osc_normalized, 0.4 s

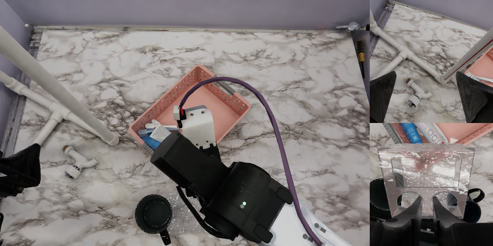R 236 -22 211, 47 17 -87, 30 -95 -3, 15. L 255 335 272, 98 6 -20, 11 -96 27, 86. Camera 148 0 756, 34 1 -94, 2 -100 0

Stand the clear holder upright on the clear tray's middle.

[-0.268, 0.023, -0.022, 0.005, 0.042, -0.111, 1.00, 0.000, 0.000, 0.000, 0.000, 0.000, 0.000, -1.00]
